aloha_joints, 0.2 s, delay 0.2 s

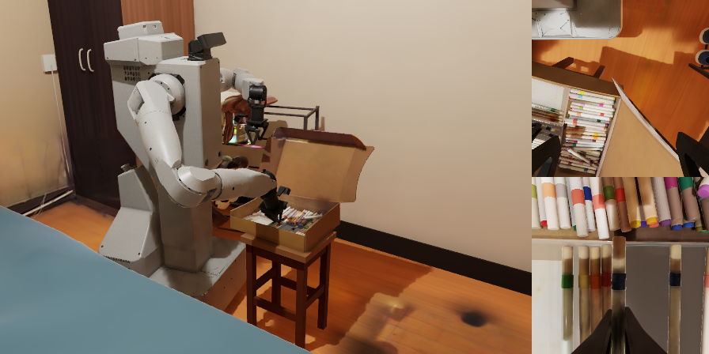R joints -56 -43 95 112 -57 -52 -4, 408 17 48, 12 38 -92, 96 -28 2, 10. L joints -52 81 44 -154 -8 -33 90, 219 268 301, -3 -4 -100, 0 100 -4, 89. Camera 973 -1649 877, -33 88 -34, 94 35 0
[-0.909, 1.407, 0.767, -2.692, -0.139, -0.577, 1.573, 0.99, -0.977, -0.742, 1.659, 1.962, -1.000, -0.902, -0.067, 0.11]

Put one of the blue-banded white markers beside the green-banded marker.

[-0.909, 1.407, 0.767, -2.692, -0.139, -0.577, 1.573, 0.99, -0.906, -0.739, 1.664, 2.038, -1.057, -0.920, -0.207, 0.00]
